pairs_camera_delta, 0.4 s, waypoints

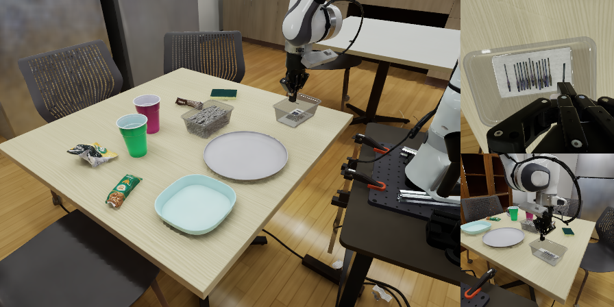R 223 -197 1123, 1 83 56, -77 36 -52, 3. Camera 583, -1 -82 -58

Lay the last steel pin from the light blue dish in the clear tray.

position x=-3 y=+31 z=+30 rotation rx=+0.7 ry=-5.5 rz=-3.5 grip=-3
